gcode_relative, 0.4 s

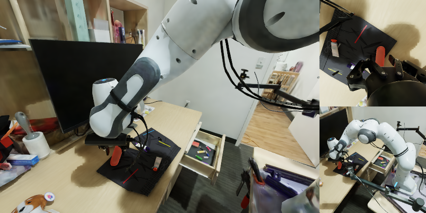R 663 144 59, 2 -3 -100, 79 61 0, 64. Camera 277 390 526, 49 -75 -45, -82 -57 6

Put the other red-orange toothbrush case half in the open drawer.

G91 G1 X-0.4 Y0.3 Z-0.3 A0.2 B-0.2 C0.0 S64.8
